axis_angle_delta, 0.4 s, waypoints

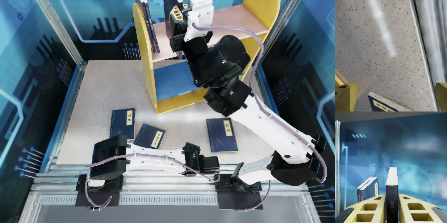R 312 -28 606, 87 33 36, 32 -94 7, 10. L 101 -82 73, 45 -7 -89, -83 33 -44, 79. Camera -114 0 849, 50 0 -86, 0 -100 -1

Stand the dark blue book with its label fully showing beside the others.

right position: 1.1 1.0 0.5; rotation: -0.04 -0.98 0.19 3.9; gripper: 0.0
left position: -0.5 -1.9 -1.2; rotation: -0.53 0.81 0.26 6.3; gripper: 7.9
